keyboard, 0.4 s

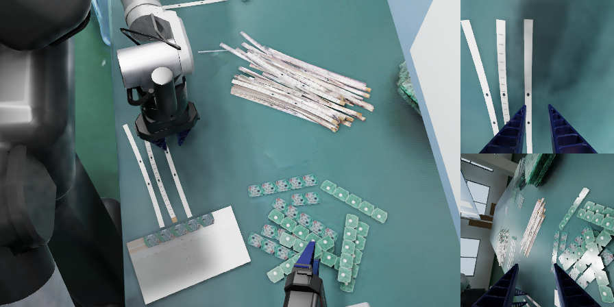R 141 964 273, 31 34 89, 22 89 -41, 45. L -121 1104 549, -1 100 0, 93 1 38, 29. Camera 1138, 0 90 43, 100 0 0

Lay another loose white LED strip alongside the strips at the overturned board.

L> d73 r7 w68 q21
